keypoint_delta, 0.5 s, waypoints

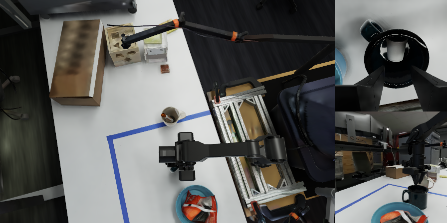R 74 955 62, 1 100 0, -1 0 100, 34. Camera 1078, 0 96 26, 100 0 0

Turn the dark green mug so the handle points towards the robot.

R522504558475496488511504472
